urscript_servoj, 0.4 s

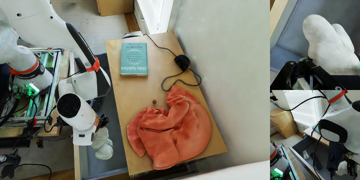R joints -2 17 -38 -144 40 155 -24, 335 -319 45, 7 4 -100, 78 62 8, 70. Camera 479 -539 843, 4 47 -88, 100 -6 1
servoj([-0.0281, 0.2977, -0.6707, -2.5046, 0.6915, 2.7001, -0.4112])
rq_move(54)

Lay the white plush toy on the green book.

servoj([0.1495, -0.1059, -0.7903, -2.6904, 0.1547, 2.6723, 0.2872])
rq_move(171)
